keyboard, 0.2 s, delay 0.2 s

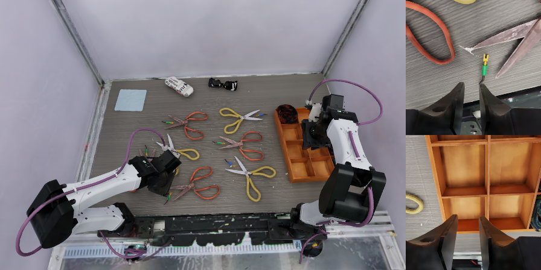R 370 826 440, 0 94 34, 100 0 0, 25. L -175 899 299, 7 96 26, 94 2 -33, 20. Camera 955, -3 86 51, 100 3 0

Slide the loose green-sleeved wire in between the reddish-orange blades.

R> x1 L> w1
